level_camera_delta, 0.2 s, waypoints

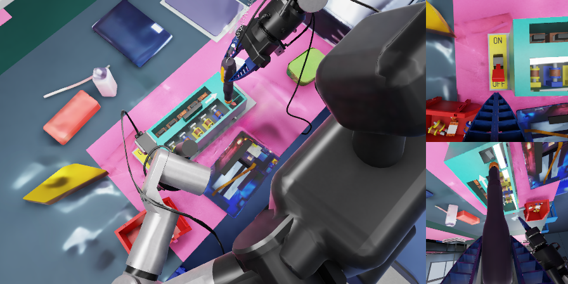R 40 876 503, -59 74 -32, 43 -5 -90, 41. L -144 1020 271, -26 93 27, 73 0 69, 0. Camera 1150, 0 94 33, 100 0 0

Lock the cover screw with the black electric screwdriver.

R507504497499519498459 L500500500
